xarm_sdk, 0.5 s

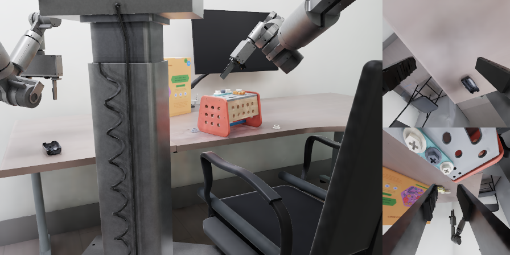R 619 -169 241, -9 62 -78, -99 -17 -1, 30. L 411 549 170, -2 2 -100, 4 -100 -2, 96. Camera -810 -273 369, 96 16 -24, 17 -99 -1
right.set_servo_cartesian([618.8, -169.1, 240.8, -179.0, 38.8, -79.8])
right.set_gripper_position(268)
left.set_servo_cartesian([411.0, 549.4, 170.1, -178.7, 1.1, 2.3])
left.set_gripper_position(849)

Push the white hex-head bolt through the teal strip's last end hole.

right.set_servo_cartesian([620.9, -178.3, 284.3, -178.7, 38.7, -79.7])
right.set_gripper_position(266)
